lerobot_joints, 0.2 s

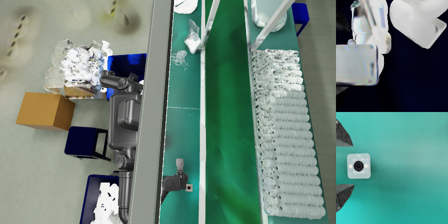R joints 52 -87 -40 -144 4 52 77, 297 -352 474, 0 0 -100, 100 -3 0, 61. L joints 55 27 15 -96 -26 50 -47, -146 518 134, -37 8 -93, -37 -93 7, 87. Camera 221 -245 1792, 2 28 -96, 100 -6 0
{"right_j1.pos": 51.9, "right_j2.pos": -86.7, "right_j3.pos": -40.0, "right_j4.pos": -143.9, "right_j5.pos": 3.7, "right_j6.pos": 52.5, "right_j7.pos": 77.2, "right_grip.pos": 65, "left_j1.pos": 54.7, "left_j2.pos": 26.6, "left_j3.pos": 15.4, "left_j4.pos": -95.5, "left_j5.pos": -26.5, "left_j6.pos": 50.3, "left_j7.pos": -46.8, "left_grip.pos": 92}

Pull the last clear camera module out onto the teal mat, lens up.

{"right_j1.pos": 51.9, "right_j2.pos": -86.7, "right_j3.pos": -40.0, "right_j4.pos": -143.9, "right_j5.pos": 3.7, "right_j6.pos": 52.5, "right_j7.pos": 77.2, "right_grip.pos": 66, "left_j1.pos": 54.7, "left_j2.pos": 26.6, "left_j3.pos": 15.4, "left_j4.pos": -95.5, "left_j5.pos": -26.5, "left_j6.pos": 50.4, "left_j7.pos": -46.7, "left_grip.pos": 95}
